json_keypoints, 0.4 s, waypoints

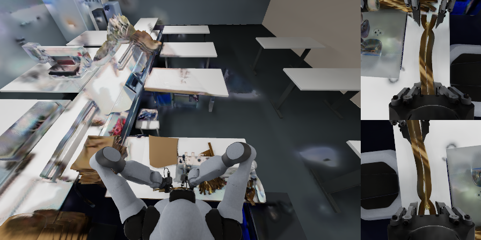R 250 -50 67, 1 9 -100, 99 -10 0, 38. L 244 87 61, 3 -34 -94, -100 -8 0, 25. Camera -42 -5 1266, 65 3 -76, 3 -100 -2
{"right": {"points": [248.6, -61.3, 186.8, 220.7, -47.0, 67.4, 278.5, -52.9, 67.3]}, "left": {"points": [241.1, 128.0, 173.5, 221.9, 85.2, 60.8, 266.9, 88.8, 60.8]}}

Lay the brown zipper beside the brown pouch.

{"right": {"points": [254.2, -185.3, 194.0, 236.8, -166.9, 73.1, 290.4, -189.7, 76.0]}, "left": {"points": [282.5, 270.7, 169.3, 275.8, 229.3, 56.4, 296.3, 230.9, 56.4]}}
